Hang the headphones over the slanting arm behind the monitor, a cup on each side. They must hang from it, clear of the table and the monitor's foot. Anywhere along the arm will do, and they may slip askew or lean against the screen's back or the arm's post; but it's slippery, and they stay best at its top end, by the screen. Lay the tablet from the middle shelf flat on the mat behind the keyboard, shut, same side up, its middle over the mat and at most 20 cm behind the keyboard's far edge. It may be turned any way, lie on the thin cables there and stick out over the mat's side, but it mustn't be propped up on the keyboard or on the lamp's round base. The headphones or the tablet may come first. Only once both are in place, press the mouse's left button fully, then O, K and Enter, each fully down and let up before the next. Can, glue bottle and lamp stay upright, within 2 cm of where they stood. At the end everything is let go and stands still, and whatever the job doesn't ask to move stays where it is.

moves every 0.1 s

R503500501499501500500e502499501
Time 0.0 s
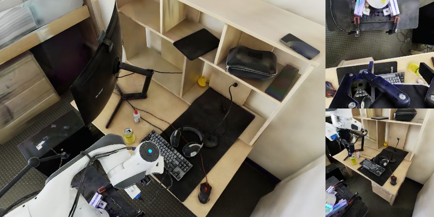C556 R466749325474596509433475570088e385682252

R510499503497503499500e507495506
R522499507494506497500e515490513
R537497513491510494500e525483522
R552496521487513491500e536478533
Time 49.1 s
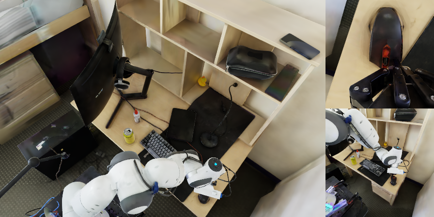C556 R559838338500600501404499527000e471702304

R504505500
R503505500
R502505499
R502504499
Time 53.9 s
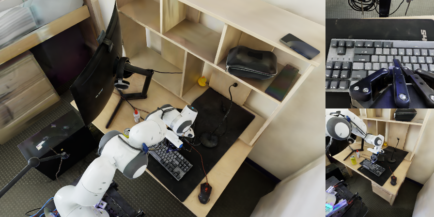C556 R504828383463585462428500570000e459709333

hold
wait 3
R498502497500499499500
R497504495
R497503495
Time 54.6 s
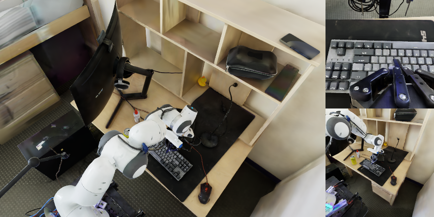C556 R504828383462584462428500570000e459709333

R499503496
R501506498
R502509499
R503513499
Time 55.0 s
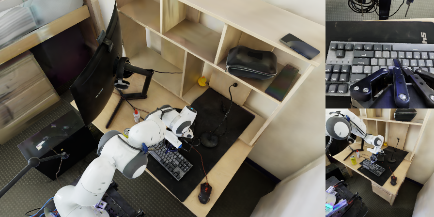C556 R503828382462584461428500569000e459709333

R503515500
R504517500
R504518501
R505517502
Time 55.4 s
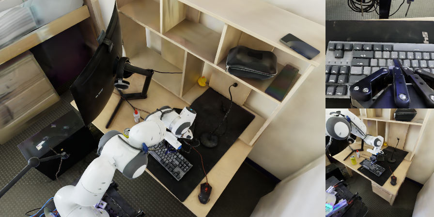C556 R502830381462584462428500569000e459709333

R505518502
R505519502
R505518502
R506515502
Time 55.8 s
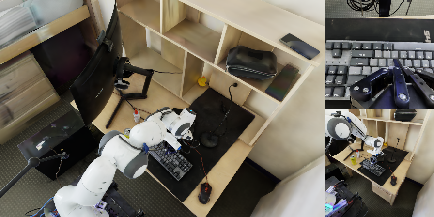C556 R502832381462584462428499570000e460710333

R506513502
R506511503
R506510503
R506510503
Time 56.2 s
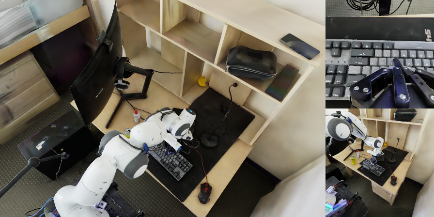C556 R503834382463585462428499570000e460711333

R505508502
R504506501
R504504501
R503502501
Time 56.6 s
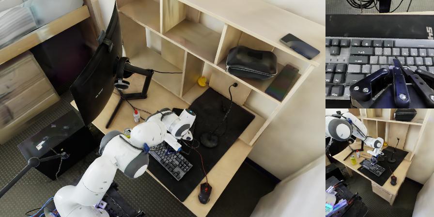C556 R503835382463585462428500569000e460711334

R503502501
R502496501
R502491501
R501485501
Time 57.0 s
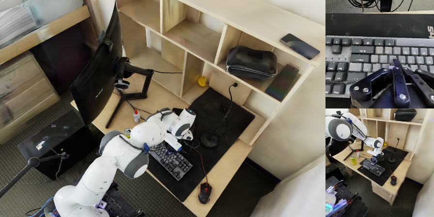C556 R504835382464585462428500569000e460711334

R500480500
R498476499
R496471497
R486478495
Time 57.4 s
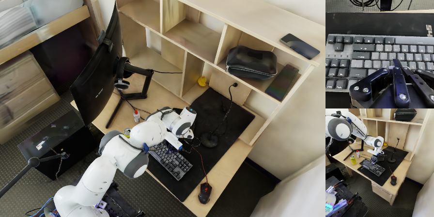C556 R505832383465586463428500569000e460711334

R479486494
R473493493
R474495492
R480494493
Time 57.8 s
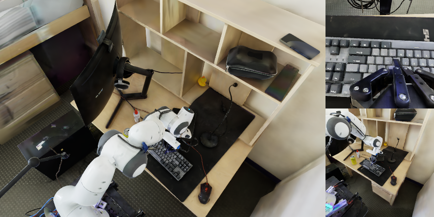C556 R501833383465585461426500568000e459709334

R486491494
R489488494
R491487495
R491487495
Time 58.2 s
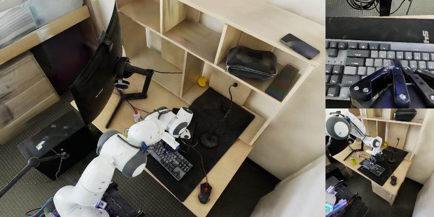C556 R500832382465585461427501568000e458708333

R491489496
R493492497
R495497498
R498504499
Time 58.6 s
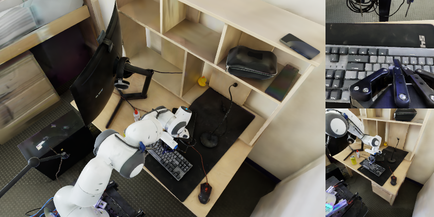C556 R498829381465585461427501569000e456705332

R500511500
R501514501
R501514502
R502514504
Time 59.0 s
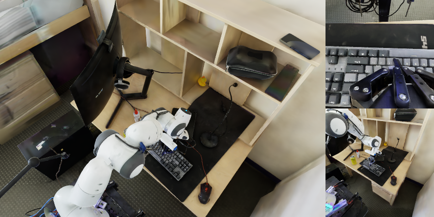C556 R497831380465585462427501569000e457705332

R503515505
R503516505
R503516505
R503514505
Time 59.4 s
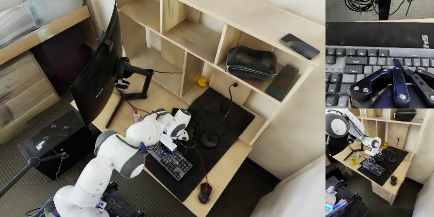C556 R497833380465585462427501569000e457706332

R504512505
R504509505
R504508505
R504508505
R504508505
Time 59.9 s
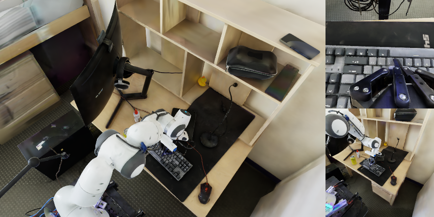C556 R497834380465585462428501569000e457707332

R504507506
R504505506
R503504504
R502502502
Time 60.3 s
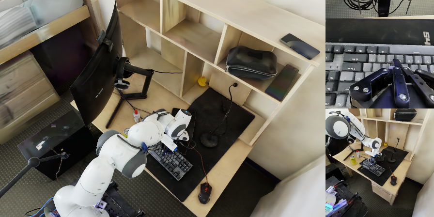C556 R498835381464585462428500569000e458708333

R501502501
R500502501
R500502501
R500497501
R500491500
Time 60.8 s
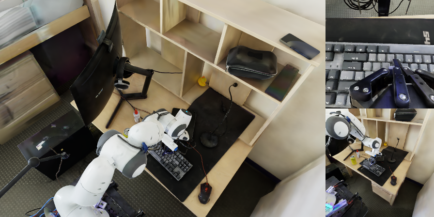C556 R498835382464585462428500569000e458708333

R500485500
R499480499
R498476498
R496472497
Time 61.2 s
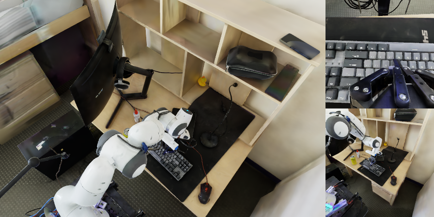C556 R499833383464586462428500569000e458708333

R506477485
R515482474
R524488464
R529492459
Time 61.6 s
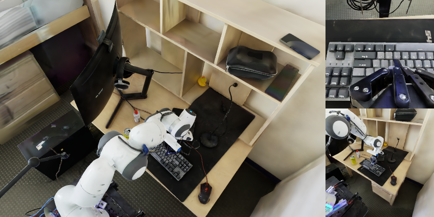C556 R504831379463586464430500571000e460707331

R522493465
R519494469499496500500
R516495473499496500500
R515495475499495500500
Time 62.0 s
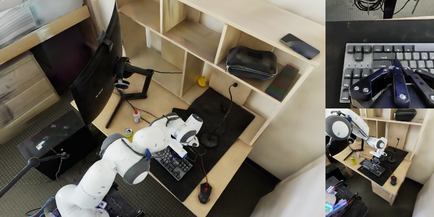C556 R511831371462586465430499572000e462707328

R513496478499495500500
R508496483499496500500
R504495488499496499500
R502495491499496499500
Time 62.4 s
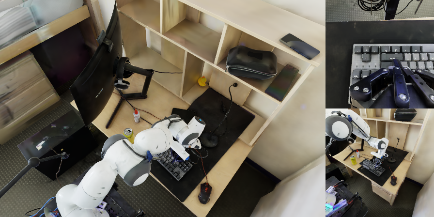C556 R514831368462586465430499572000e463707326

R501495492499495499500
R501495492499495499500
R501495492499496499500
R500495493499497499500
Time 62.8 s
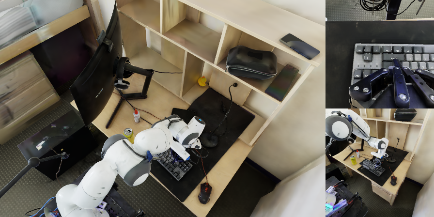C556 R514831368463586464429499570000e463707327

R499495495
R498499496
R498503497
R498507498
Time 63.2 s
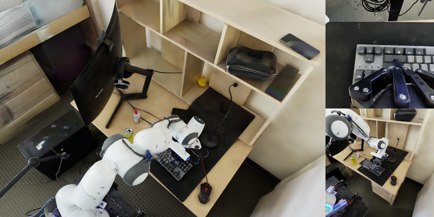C556 R514831367464585462428500569000e463707327

R499510499
R500510500
R501511501
R502512501
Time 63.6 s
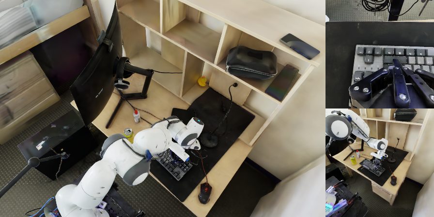C556 R513833366464585462428500569000e463707327

R502513501
R502512502
R502510502
R503508502
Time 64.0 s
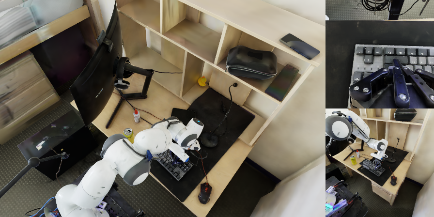C556 R513834366464585462428500569000e463708327

R503506502
R503506502
R503506502
R502505502
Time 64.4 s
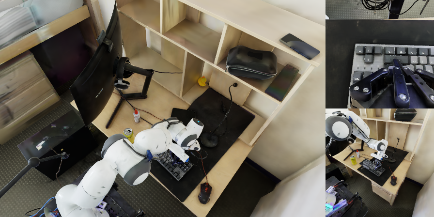C556 R513835366464586463428500569000e463708327

R502503502
R502502502
R502502502
R502491502
R502480502
R500466500500500500514
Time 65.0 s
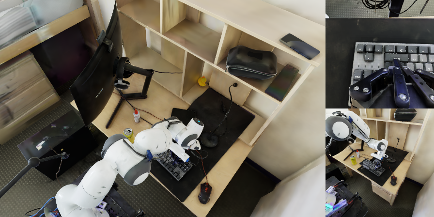C556 R515834367465586463428500569001e463708327

R497454497499500501509
R490436490499500501540
R484422485499500501537
R479413480499500501540
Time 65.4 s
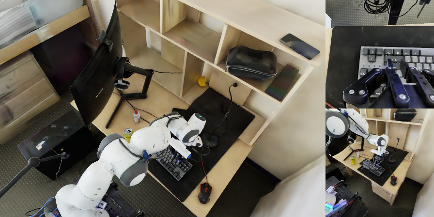C556 R515821367465586463428501569026e460702325

R479433481499500502540
R476434478500499502540
R479456481500499502540
R481472484500500502540
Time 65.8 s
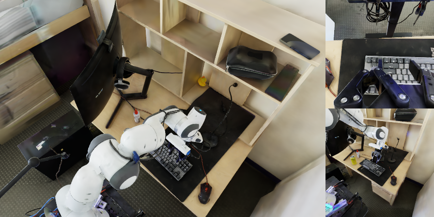C556 R513804364466586463428501569061e454694320

R484484486500500502531
R486491488499500502523
R488492489499500502514
R489491490500500502505
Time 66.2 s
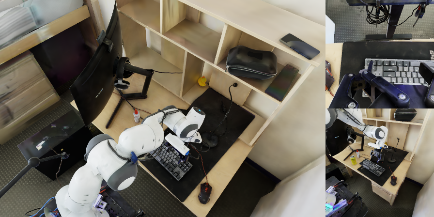C556 R511803363465586462428501569088e453692319

R491490492
R494491494
R496494498
R497498500
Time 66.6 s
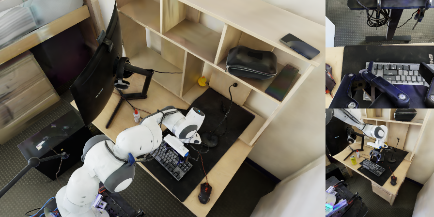C556 R509800360465586462428501569088e451690317

R498501502
R499503503
R500503503
R502502503
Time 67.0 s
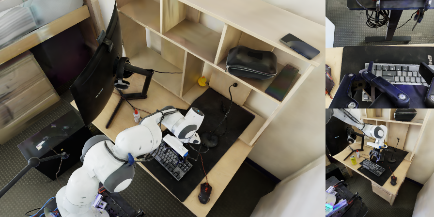C556 R508801360464585462427500569088e451690317

R502502502
R502502502
R502502502
R502502503
R502502503
R502502503
R502502503
R502501503
R502500503
R502500502
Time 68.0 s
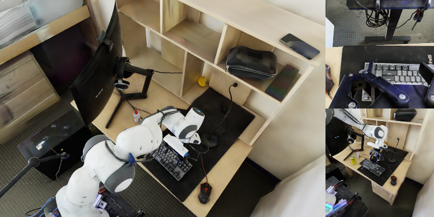C556 R509801361464585463428500569088e451690317

hold
hold
hold
hold
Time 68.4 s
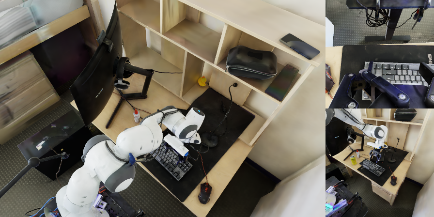C556 R509801361464586463428500569088e451690317

hold
hold
hold
hold
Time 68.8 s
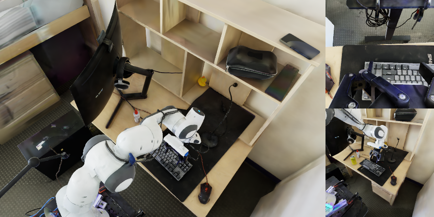C556 R509801361464586463428500569088e451690317

hold
hold
hold
hold
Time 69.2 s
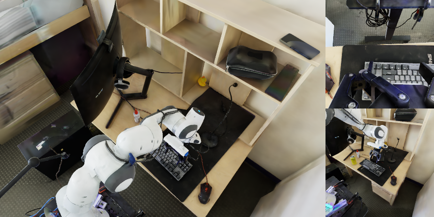C556 R509801361464586463428500569088e451690317

hold
hold
hold
hold
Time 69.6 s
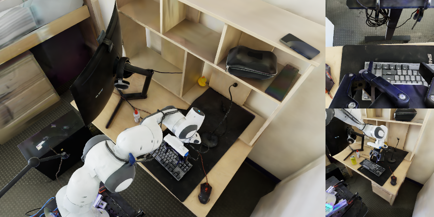C556 R509801361464586463428500569088e451690317

done
